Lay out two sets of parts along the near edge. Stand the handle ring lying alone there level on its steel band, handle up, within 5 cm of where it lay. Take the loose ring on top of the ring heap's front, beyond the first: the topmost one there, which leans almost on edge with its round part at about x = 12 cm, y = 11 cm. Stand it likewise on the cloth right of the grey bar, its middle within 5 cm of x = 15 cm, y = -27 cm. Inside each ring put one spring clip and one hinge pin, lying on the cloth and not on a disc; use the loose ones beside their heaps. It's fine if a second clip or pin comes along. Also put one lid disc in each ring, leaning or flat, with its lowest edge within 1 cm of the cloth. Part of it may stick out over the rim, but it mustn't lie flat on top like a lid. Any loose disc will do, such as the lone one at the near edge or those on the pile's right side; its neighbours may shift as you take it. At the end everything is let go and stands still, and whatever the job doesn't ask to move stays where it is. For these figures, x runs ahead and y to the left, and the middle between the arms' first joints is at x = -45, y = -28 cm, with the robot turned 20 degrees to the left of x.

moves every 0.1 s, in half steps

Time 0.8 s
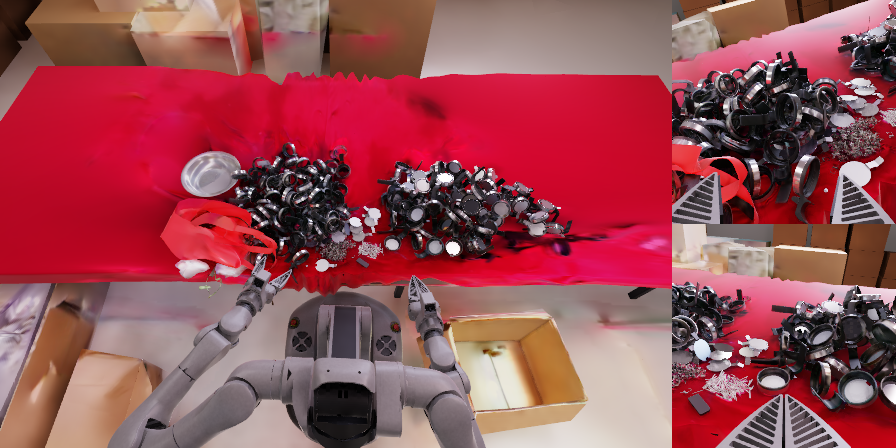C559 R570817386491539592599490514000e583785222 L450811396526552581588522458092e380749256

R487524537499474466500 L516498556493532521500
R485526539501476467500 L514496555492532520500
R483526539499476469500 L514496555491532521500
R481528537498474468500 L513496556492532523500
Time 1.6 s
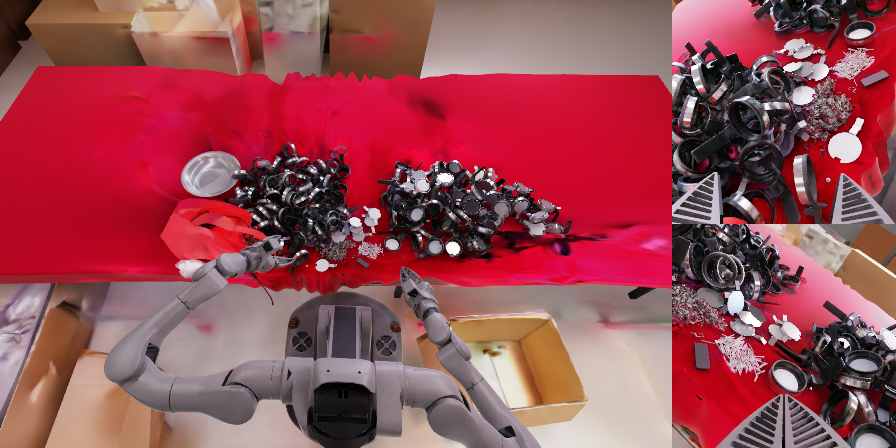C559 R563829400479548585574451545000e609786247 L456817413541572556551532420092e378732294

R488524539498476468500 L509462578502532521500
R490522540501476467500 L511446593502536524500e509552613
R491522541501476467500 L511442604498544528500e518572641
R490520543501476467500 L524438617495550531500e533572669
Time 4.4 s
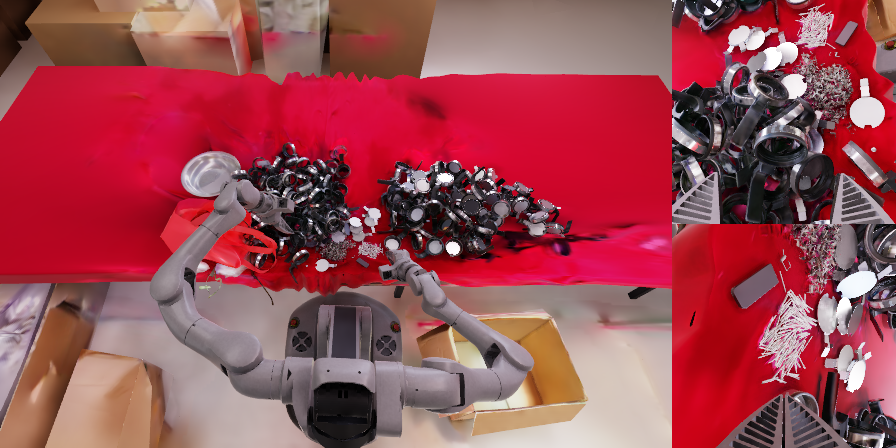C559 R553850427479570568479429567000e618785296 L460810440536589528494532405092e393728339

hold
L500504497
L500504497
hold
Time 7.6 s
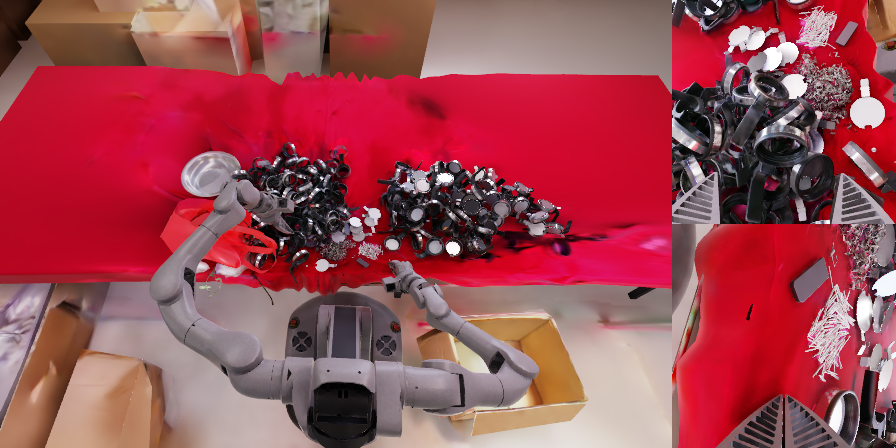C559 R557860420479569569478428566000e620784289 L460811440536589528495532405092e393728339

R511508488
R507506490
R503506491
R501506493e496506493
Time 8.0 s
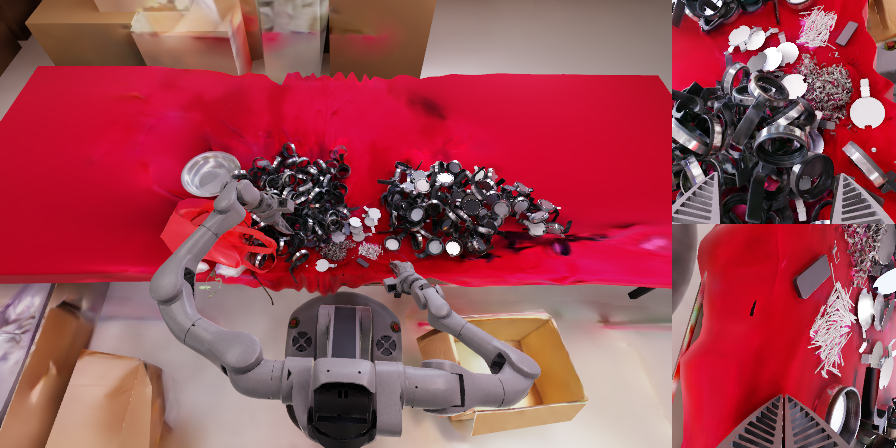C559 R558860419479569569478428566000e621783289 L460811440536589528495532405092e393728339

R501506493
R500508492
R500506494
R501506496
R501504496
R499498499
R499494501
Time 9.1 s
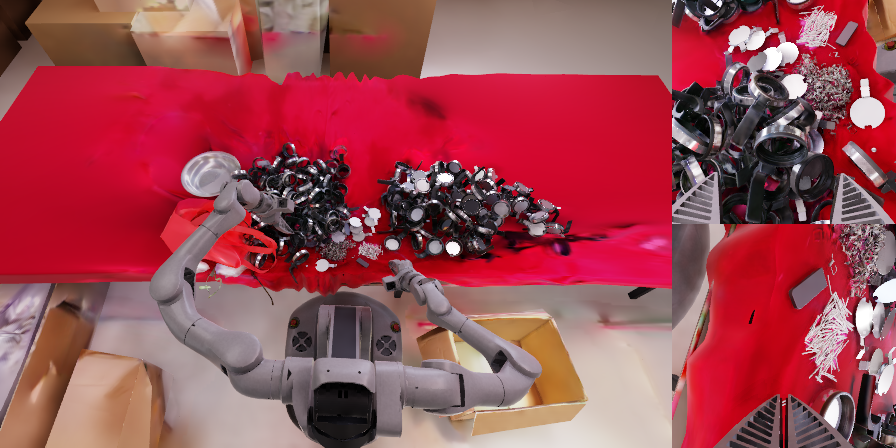C559 R555855418480574564472433569008e620783292 L460811440536589528495532405092e393728339

R453464524490482479513
R447472527488478478500
R443474528488478478500
R444472530491478478500
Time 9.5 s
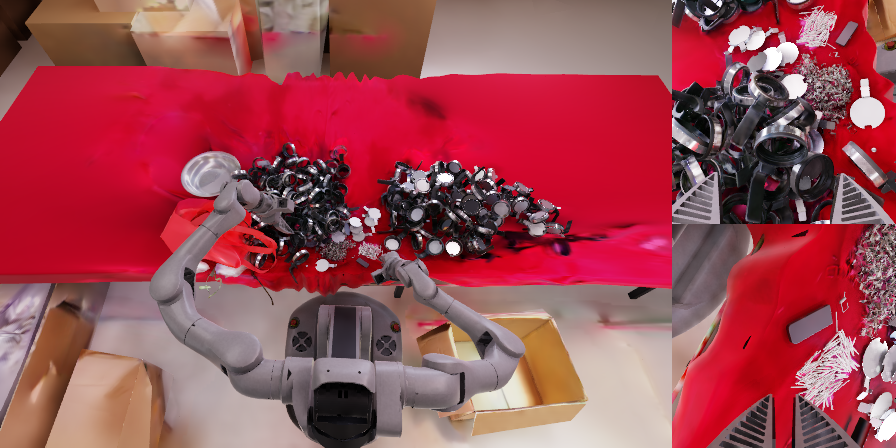C559 R546854419485584552451448570015e613786308 L460811440536589528495532405092e393728339

R441476527488478478500
R444478527488478478500
R441474530488478478500
R441476527488478478500e447458602
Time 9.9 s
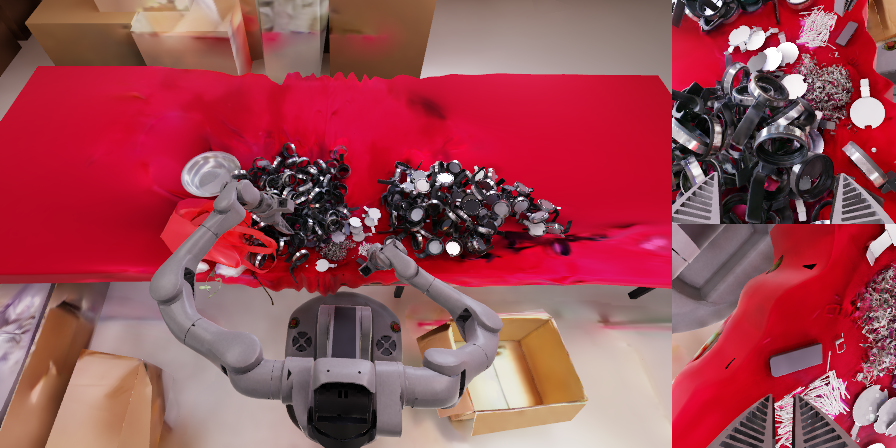C559 R535854420493592539432467566015e601784326 L460811440536589528495532405092e393728339

R440476526489478476500e459420613
R449464537491480478500
R469456542500490489500
R467468529498490490500
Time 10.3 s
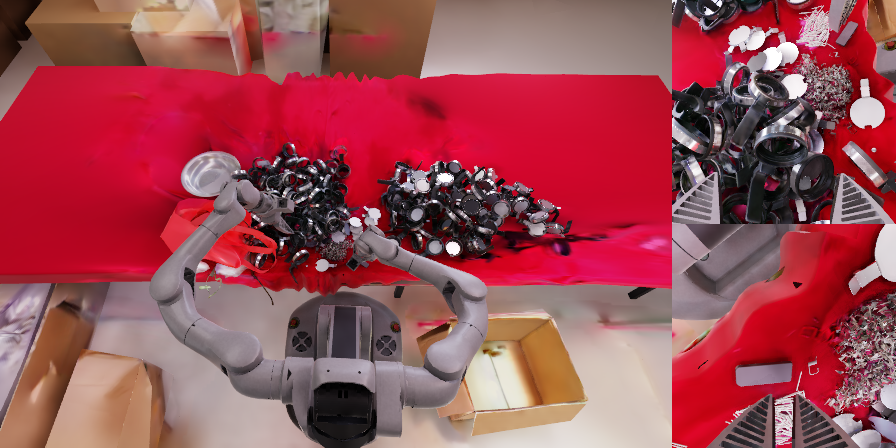C559 R527852424502595532421482559015e593772343 L460811440536589528495532405092e393728339

R466492509491486486500e455442556
R462478519493486487500
R471474522498492493500
R475488506497494494500
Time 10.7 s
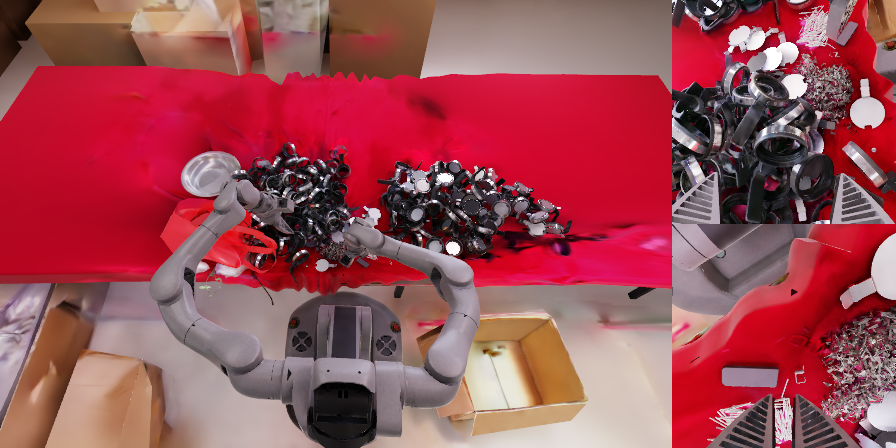C559 R522851425508596528416491554015e585764351 L460811440536589528495532405092e393728339

R477494501496494493500e470460526
R478492506496492493500e470458526
R476482516498494496500
R478488509499494499500
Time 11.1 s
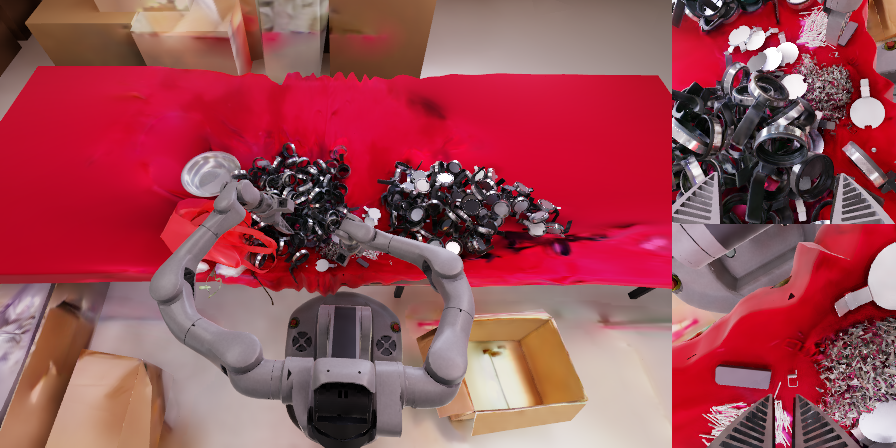C559 R520850426511596525414497550015e579758355 L460811440536589528495532405092e393728339

R480496501497494497500e476470516
R482498499496496496500e472462518
R478484512500496497500
R482488508
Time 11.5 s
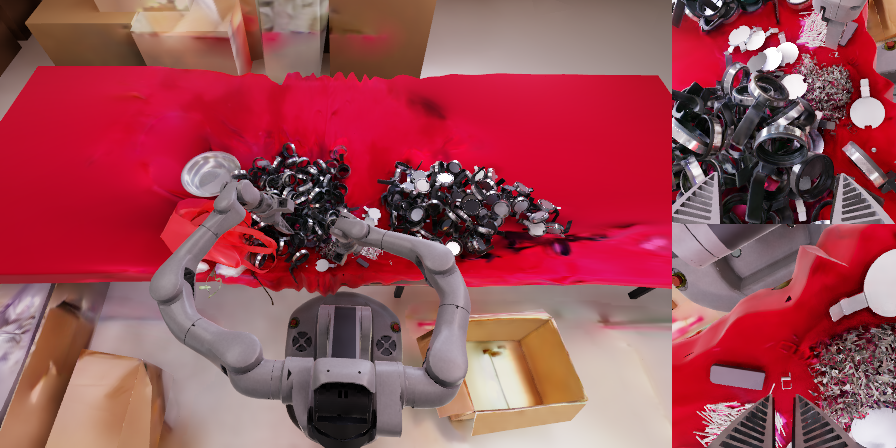C559 R518850427514596524412501548015e575753357 L460811440536589528495532405092e393728339

R490496499
R493498496
R493498496
R494500497
R494500497
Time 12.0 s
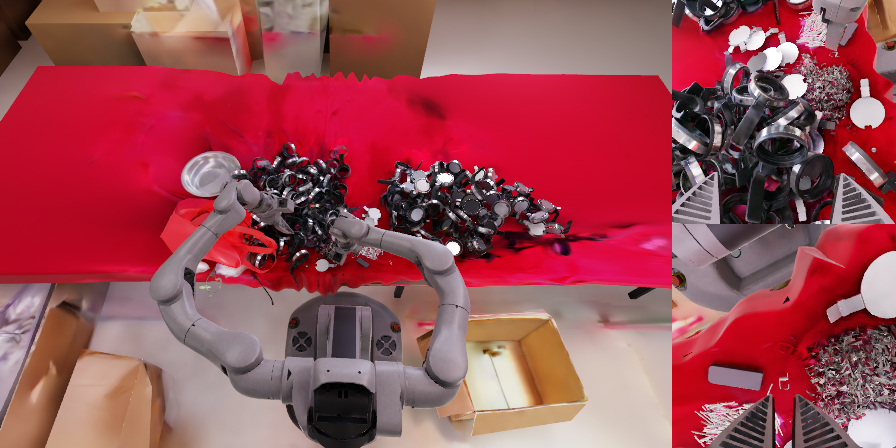C559 R517850426514596524412501547015e575753357 L460811440536589528495532405092e393728339

R496498499
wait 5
R503520503500492500500
R506538508500486500500
R512548508499488499500
R511546505499492499500e497494503
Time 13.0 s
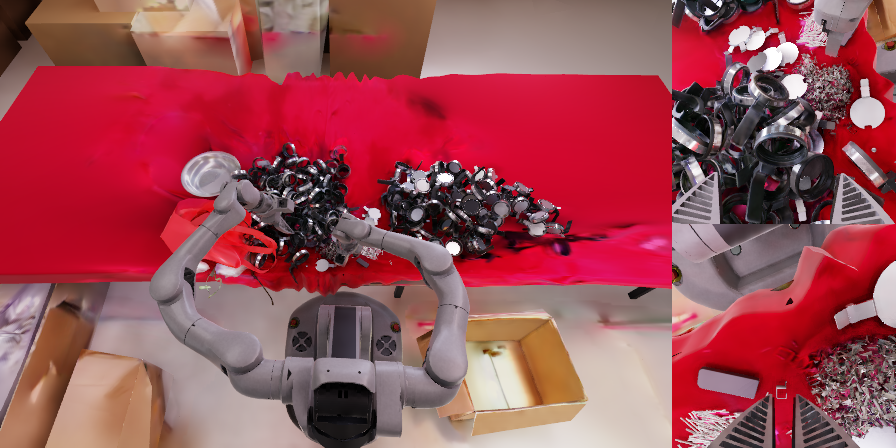C559 R518857427511597523409501541015e575755357 L460811440536589528495532405092e393728339

R506530503e497482506
R500504508
R500502506
R503504503
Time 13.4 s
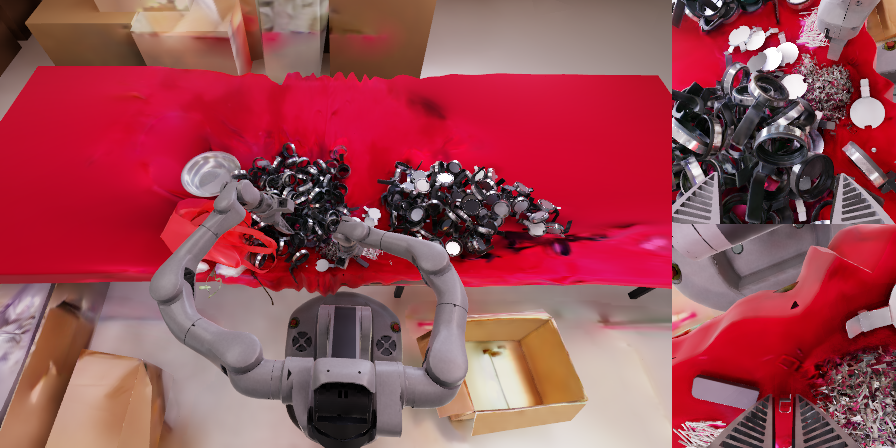C559 R518859427511597523408501539015e574753357 L460811440536589528495532405092e393728339

R503504503e499482504
R503506503e497478506
R502500507
R503502506
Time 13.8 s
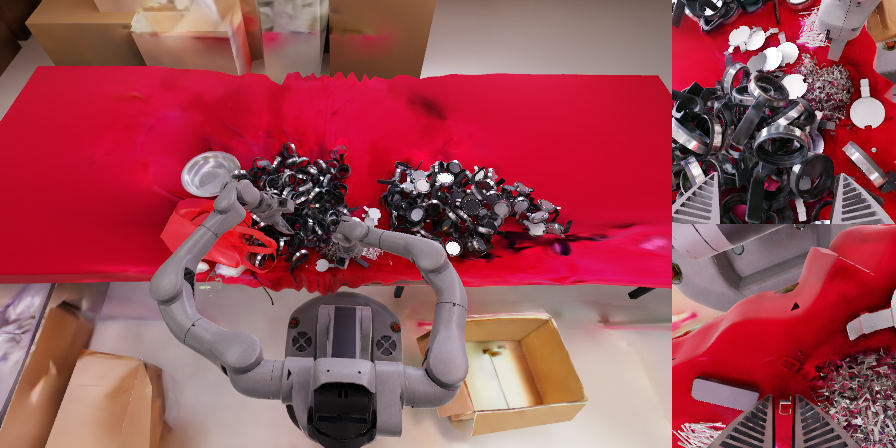C559 R518860427511597523408501539015e573750358 L460811440536589528495532405092e393728339

R503502506503500500492
R502502504503500500492
R506502503
R509502505
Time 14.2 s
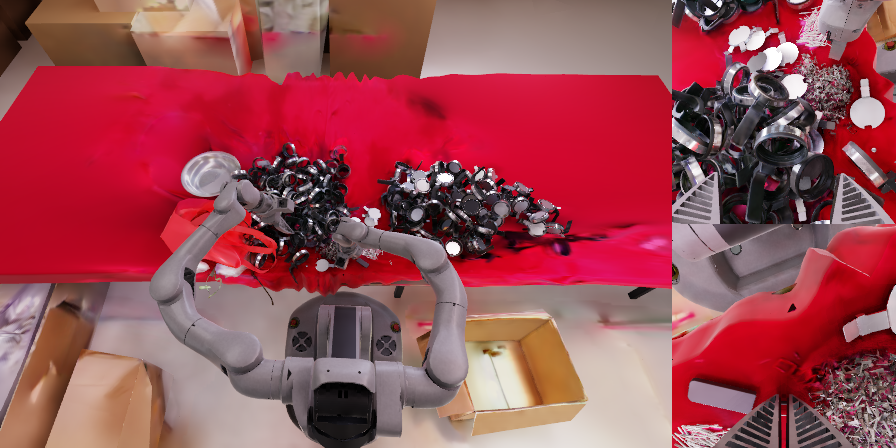C559 R517860427511597524408501539005e574750358 L460811440536589528495532405092e393728339

R507502504
R507502504
R507484504
R507466504
R526460502501490499500
R541464498501478501500
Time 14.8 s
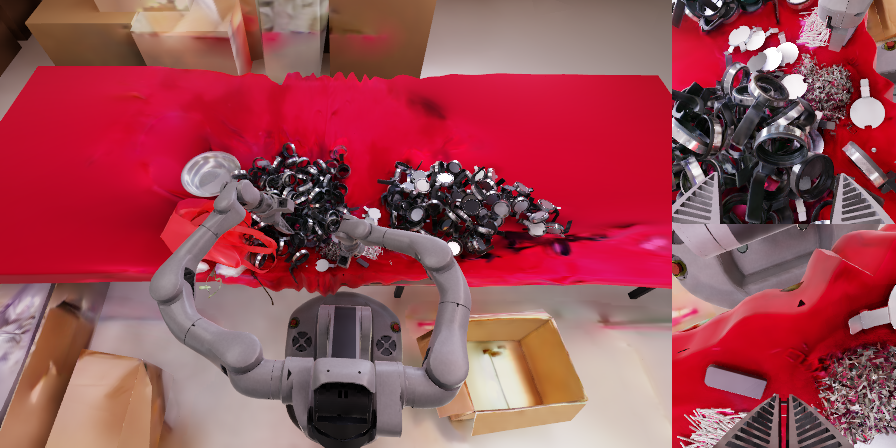C559 R520855426510597524406501534005e578746358 L460811440536589528495532405092e393728339

R559478496501470501500e570450490
R566490494501468499500e569454485
R565488495501466499500
R565490493501466501500
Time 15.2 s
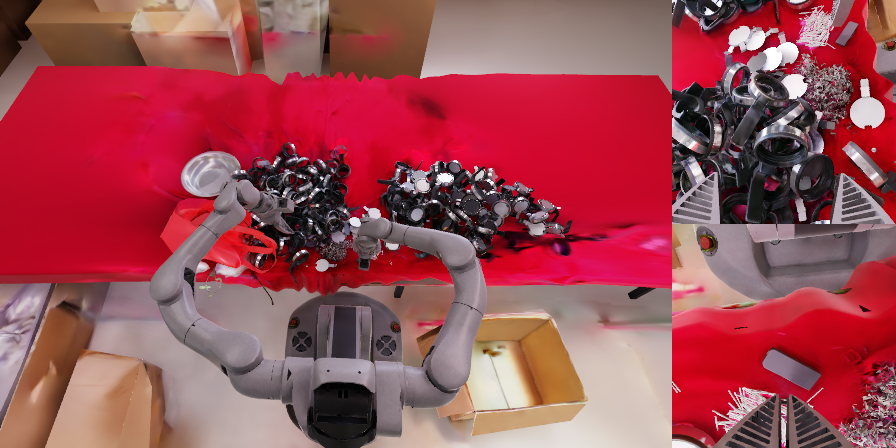C559 R532853424504596526401501511005e591738355 L460811440536589528495532405092e393728339

R566492491501468501500
R565494490500468500500
R541496495500480500500
R537496493501484499500
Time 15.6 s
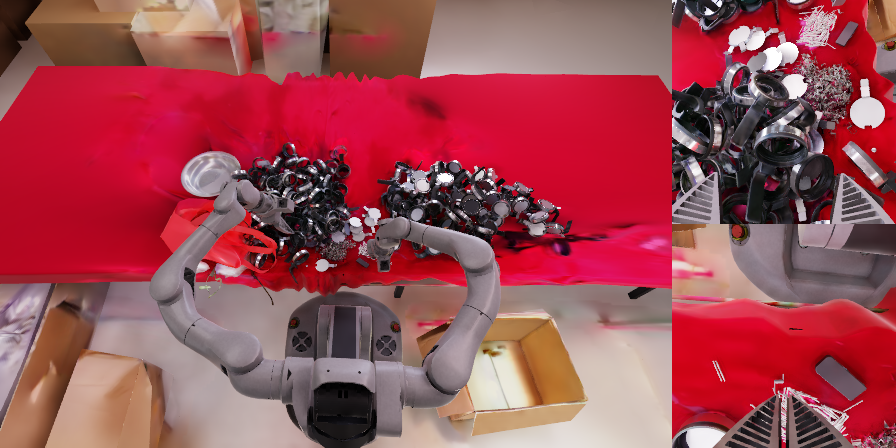C559 R542852423498596527400500492005e600735351 L460811440536589528494532405092e393728339

R539496493501480499500
R541496492500480500500
R525496497500488500500
R520498497500490500500e515506490
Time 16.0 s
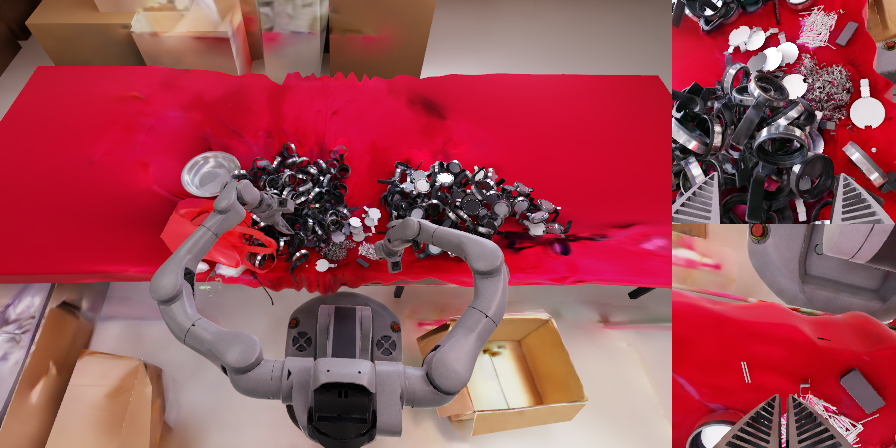C559 R548852422495596527402501481005e604733348 L460811440536589528494532405092e393728339

R521500498500488500500e515506490
R521502492500490500500
R518502495500492500500
R515502495500494500500
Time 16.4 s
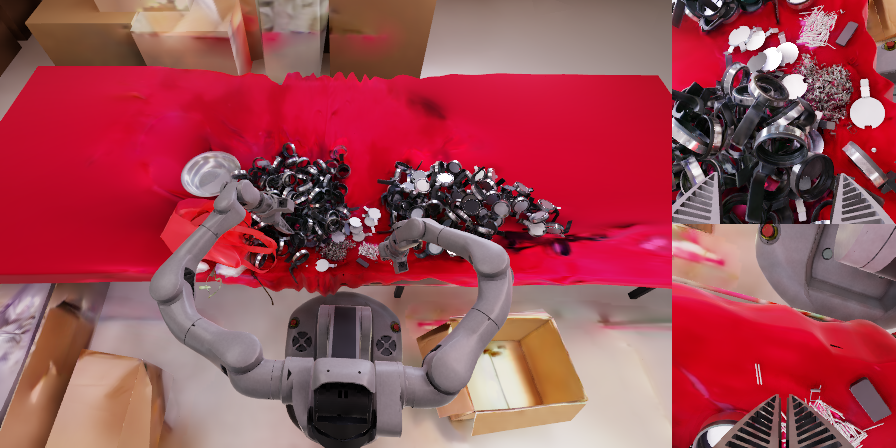C559 R551852421493596526403500474005e607733346 L460811440536589528494532405092e393728339

R516500498500494500500
R516500498501494499500
R516500498500494497500
R511500497500494500500
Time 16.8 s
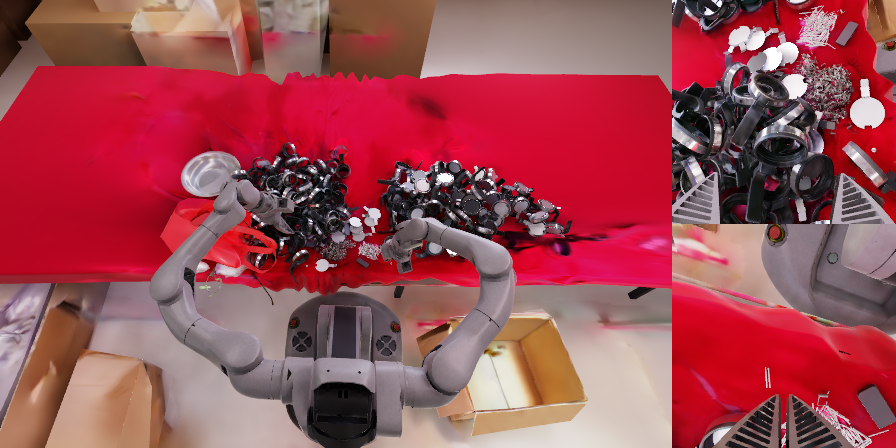C559 R553852420493596526404501470005e608733345 L460811440536589528494532405092e393728339

R508500500
R506500500
hold
hold
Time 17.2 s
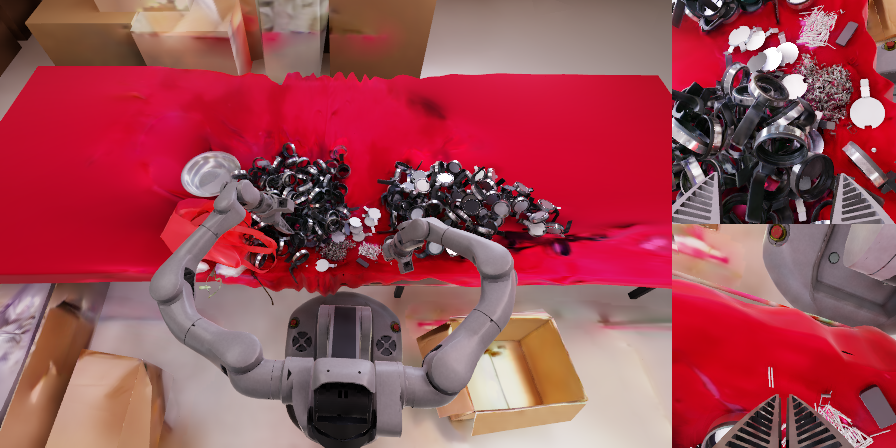C559 R554852420492596526405500470005e608733345 L460811440536589528494532405092e393728339

R483498500499506499511
R466496501500510500511
R459494505501508501507
R465498502500508500500
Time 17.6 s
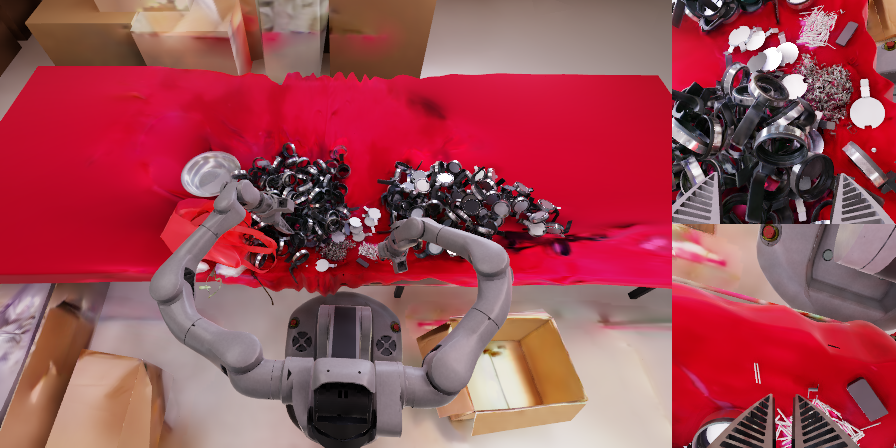C559 R550851420495596526403501475015e606733347 L460811440536589528494532405092e393728339

R469498504500508500500
R475498503501506501500
R479498502501506501500
R480498501
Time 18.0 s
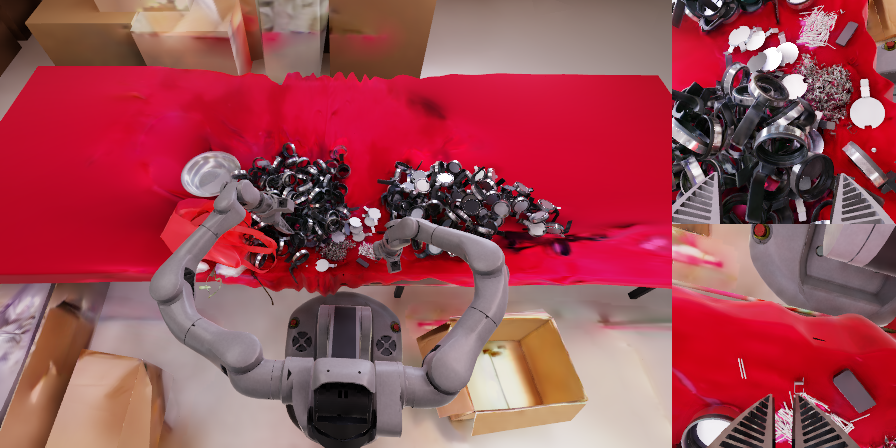C559 R546850421496596527402502479015e604733348 L460811440536589528494532405092e393728339

R480498501499504501500
R482500502
R483500503501504501500
R484500502
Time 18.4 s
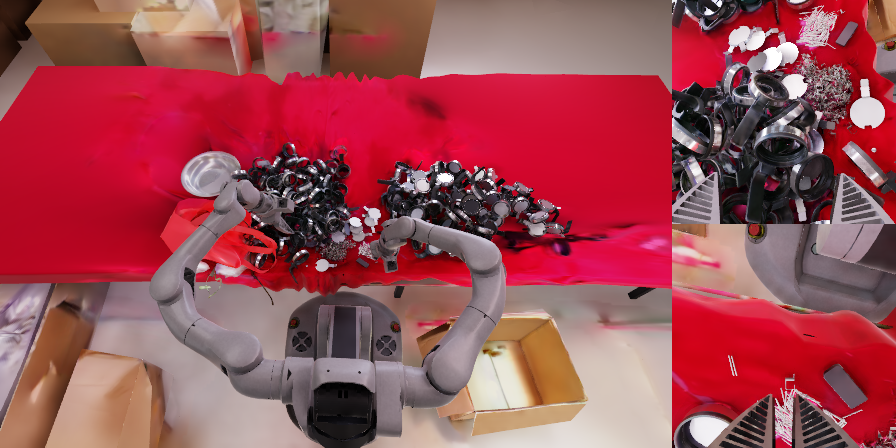C559 R543850421496596527402502480015e602733349 L460811440536589528494532405092e393728339

R489500500
R492500500
R494500500
R494500500
R494500500
R494500500
R496500499
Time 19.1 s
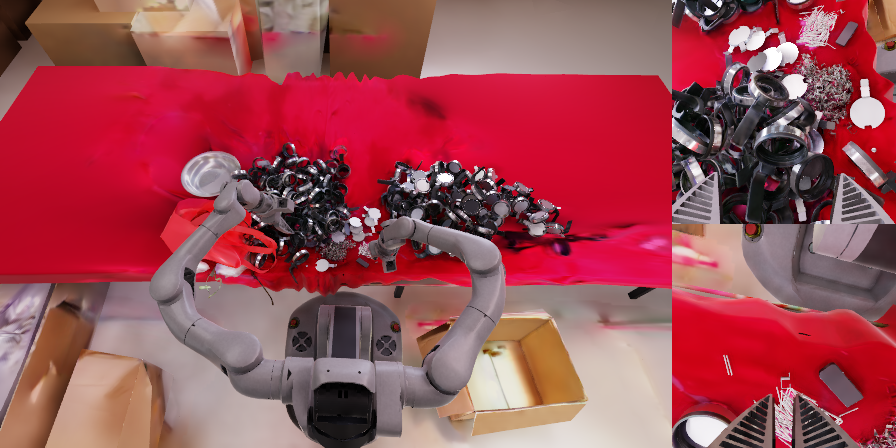C559 R543850421496596527402501481015e602734349 L460811440536589528494532405092e393728339

hold
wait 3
R499516504500498500500
R499528507500496500500
R500530506500494500500
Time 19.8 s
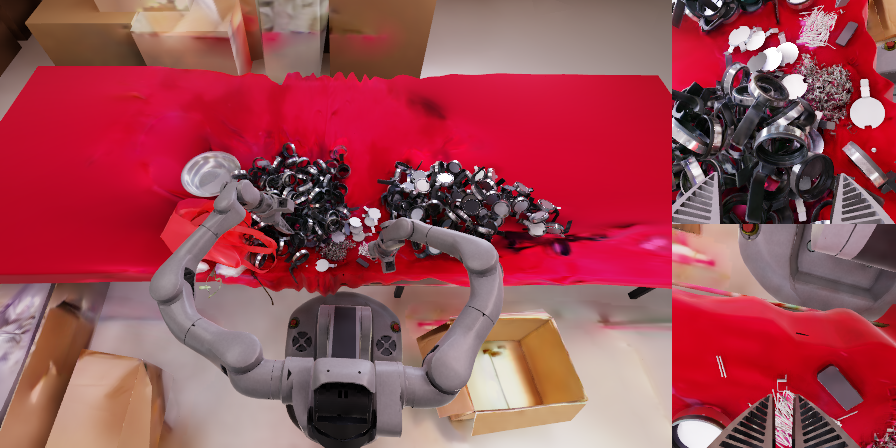C559 R541853422495596527402500480015e601735350 L460811440536589528494532405092e393728339

R501526501
R504524498
R506522497
R506518500500496497500
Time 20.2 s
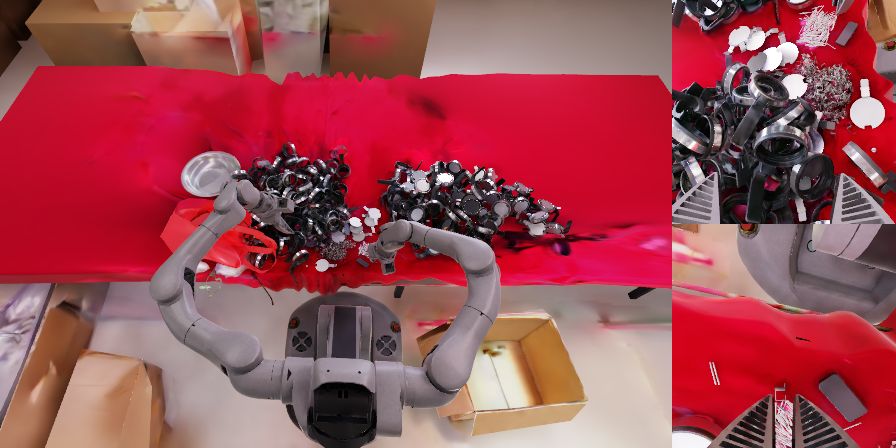C559 R541857422494596526402500479015e600737350 L460811440536589528494532405092e393728339

R504516501
R504512501
R506512500
R506510500
